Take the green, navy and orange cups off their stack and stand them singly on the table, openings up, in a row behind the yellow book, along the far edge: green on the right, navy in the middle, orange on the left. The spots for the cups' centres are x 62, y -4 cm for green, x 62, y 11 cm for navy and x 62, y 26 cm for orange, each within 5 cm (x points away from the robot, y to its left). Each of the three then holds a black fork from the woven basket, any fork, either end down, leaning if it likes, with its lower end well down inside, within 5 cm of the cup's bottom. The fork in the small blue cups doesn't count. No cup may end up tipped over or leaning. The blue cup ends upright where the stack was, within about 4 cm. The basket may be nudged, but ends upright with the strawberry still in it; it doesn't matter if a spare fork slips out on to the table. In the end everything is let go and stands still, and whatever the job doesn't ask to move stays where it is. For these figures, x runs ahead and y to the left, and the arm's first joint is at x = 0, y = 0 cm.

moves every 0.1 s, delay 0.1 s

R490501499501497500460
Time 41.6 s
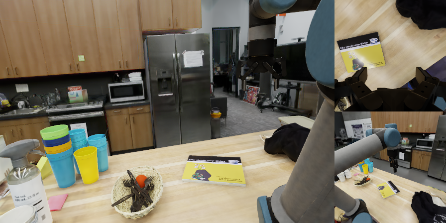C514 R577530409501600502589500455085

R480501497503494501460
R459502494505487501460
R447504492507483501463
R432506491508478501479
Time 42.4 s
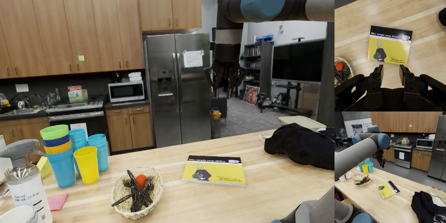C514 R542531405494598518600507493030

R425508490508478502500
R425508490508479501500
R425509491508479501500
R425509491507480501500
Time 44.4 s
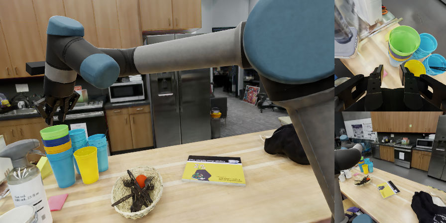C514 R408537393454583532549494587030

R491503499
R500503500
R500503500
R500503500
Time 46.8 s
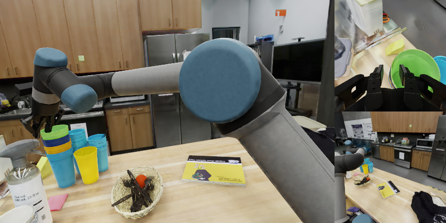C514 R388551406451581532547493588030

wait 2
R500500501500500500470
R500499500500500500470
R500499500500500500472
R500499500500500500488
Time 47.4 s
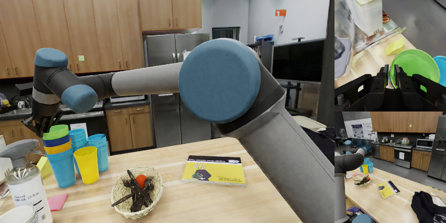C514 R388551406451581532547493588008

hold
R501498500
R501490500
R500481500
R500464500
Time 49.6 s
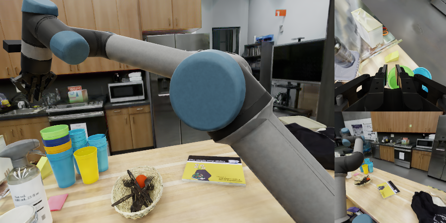C514 R388522406451581532547493588022

R505551497
R504548498
R501542500
R499536501
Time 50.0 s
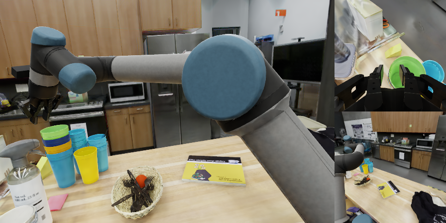C514 R389540405451581532547493588030

R497527502
R496524502
R497514502
R498508501
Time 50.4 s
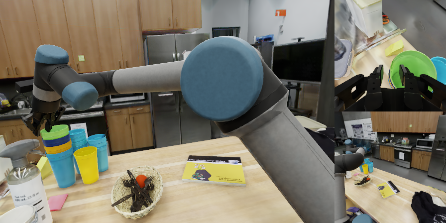C514 R388550406450581532547493588030

R500503500
R500503500
R500502500
hold
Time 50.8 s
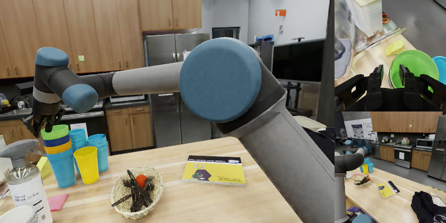C514 R388551406451581532547494588030

hold
R500501500500500500470
R500501500500500500470
R500501500500500500472
R500500499500500500488
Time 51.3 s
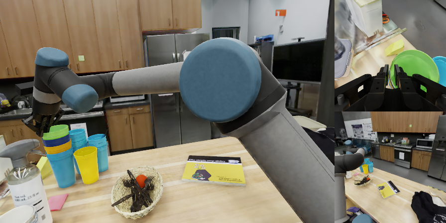C514 R388551406450581532547494588008

hold
hold
R501491499
R501483499
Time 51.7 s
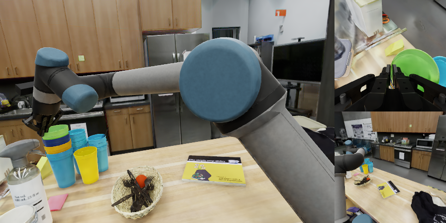C514 R388551406451581532547494588004

R500465500
R500452500
R500435500
R500431499
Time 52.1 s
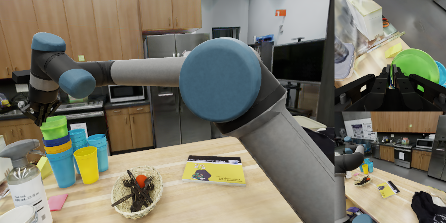C514 R388539406451581532547494588004

R499434500
R499445500
R500469500
R500485500
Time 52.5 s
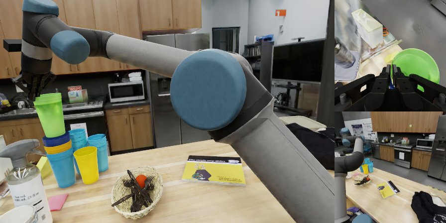C514 R388518406451581532547494588004

R500498500
R500495500
R500496499
R500496499
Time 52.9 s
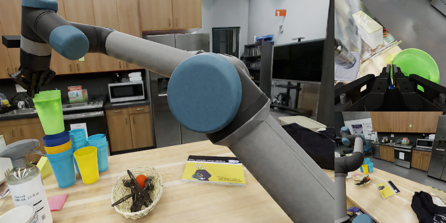C514 R388517406451581532547494588004

R500498500
R500498500
hold
hold
hold
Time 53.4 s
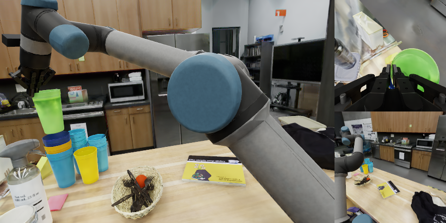C514 R388516406451581532547494588004

hold
R510499503500502500496
R520500506500503500496
R540499512500505500496
R552498516501507500496
R566496520501509500496
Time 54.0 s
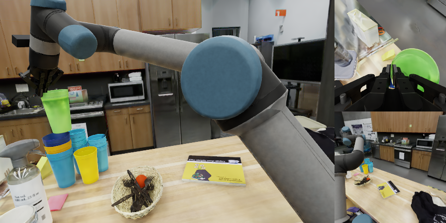C514 R396517409452581534550493586004

R570497521500510500496
R574497522500510500496
R574498522500510500496
R574501524500510500496
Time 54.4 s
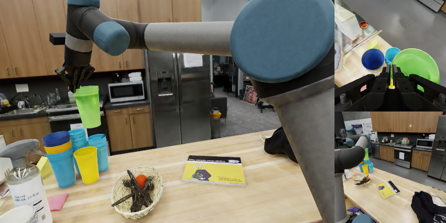C514 R421516416457581540560493579004

R573503525500510501496
R572507526500510501496
R571510526500509500496
R570513527500509500496
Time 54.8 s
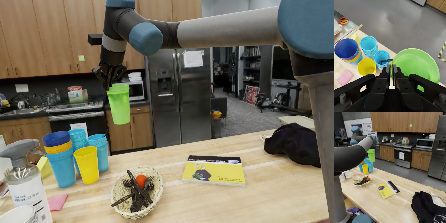C514 R448518426462581545570493571004

R569515528500509500496
R568517529500509500496
R568520530500509500496
R567522530500509500496
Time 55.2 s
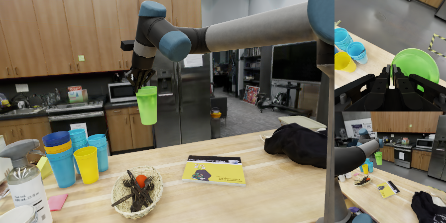C514 R473524437468581549578493563004

R566523530500509500496
R565523530500509500496
R565524531500509500496
R565525531500509500496
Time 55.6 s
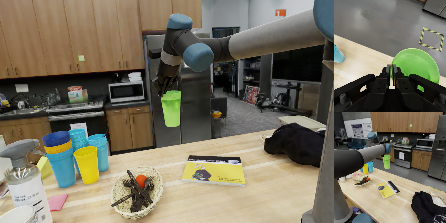C514 R496532448474581552584493553004

R565525531500509500496
R565526530500509500496
R564526531500509500496
R564526530500509500496
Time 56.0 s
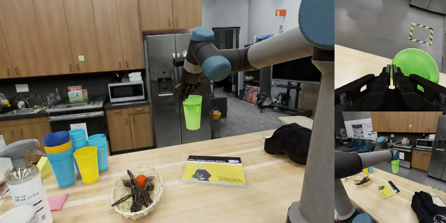C514 R520541460480581555590493543004

R564526530500509500496
R560529528500508500496
R556532527500507500496
R546537522500506500496
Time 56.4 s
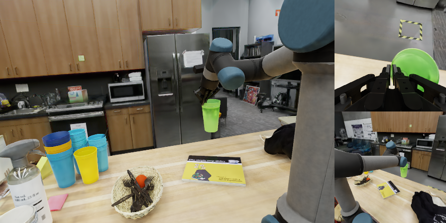C514 R543550471486581558594493533004

R539541519500505500496
R523542511499503500496
R513540505
R504530500
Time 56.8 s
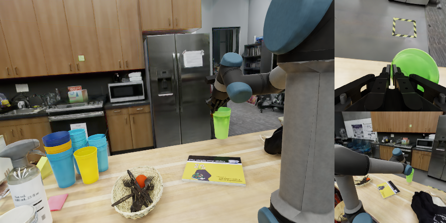C514 R555563478490580558596492527004

R502521499
R501511499
R500507499
R500504499
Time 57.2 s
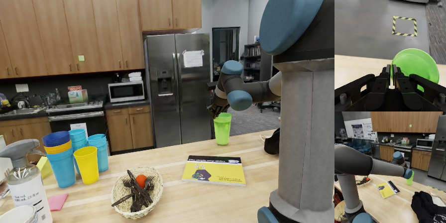C514 R556569478490581558596492527004

R500503498
R500503499
R500503499
hold
hold
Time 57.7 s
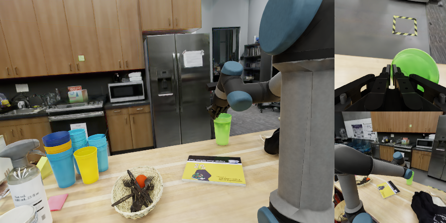C514 R556570478490581558596493527004

hold
hold
R500500499500501500526
R500499499500501500526
R500499499500500500526
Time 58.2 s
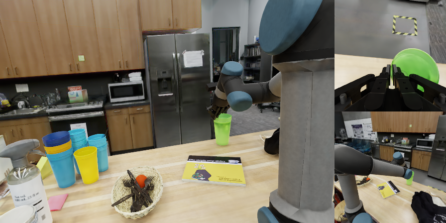C514 R556570478490581558596493527011

R500499500501500500512
R500489500
R500479500
R490465494500498500500
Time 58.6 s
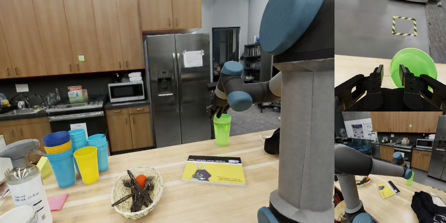C514 R556569478490581558596493527030

R479457489500496500500
R459461479500493500500
R446471473500491500500
R435481468500489500500
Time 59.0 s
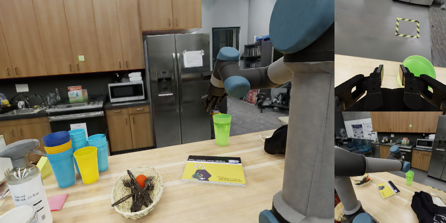C514 R546556472487581557594493532030

R434483467501488501500
R433485467501488501500
R433485466501488500500
R432486466500489500500
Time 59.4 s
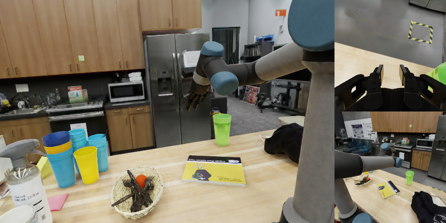C514 R522551460478581555589493546030

R432487467500489500500
R431489468500489500500
R431490468500489500500
R431492469500490500500
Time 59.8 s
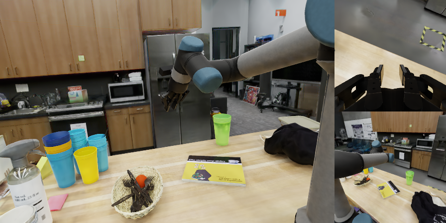C514 R498547448470581551581493558030

R431493469500490500500
R430494470500490500500
R430495470500490500500
R429496470500491500500
